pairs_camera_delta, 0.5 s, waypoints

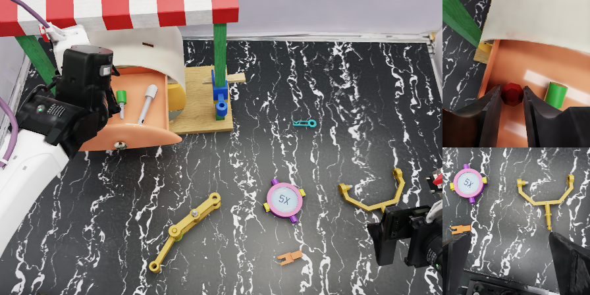R 292 119 631, -15 -47 87, 98 -16 8, 89. L -241 -92 742, -30 -40 86, 93 -33 17, 24. Camera 853, 0 -44 -90

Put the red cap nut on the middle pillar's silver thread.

R: position x=+0 y=+0 z=+0 grip=+1 | L: position x=+6 y=-3 z=-32 rotation rx=+1.0 ry=+0.2 rz=-0.4 grip=-24
